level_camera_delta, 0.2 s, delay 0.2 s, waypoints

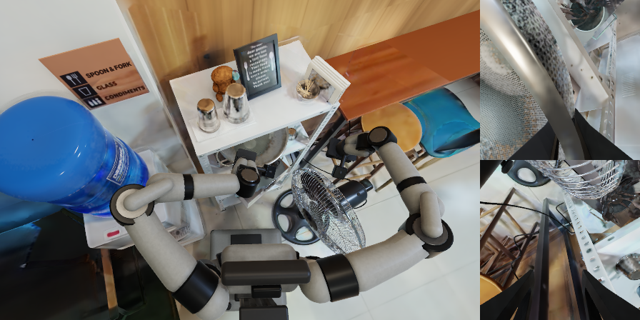R 375 879 366, -4 99 16, -97 -8 25, 42. L 14 846 312, -9 93 36, -24 33 -91, 11. Camera 680, 1 93 36, 100 -1 0

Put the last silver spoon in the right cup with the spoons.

R499500501499500500501 L500500500499500500534
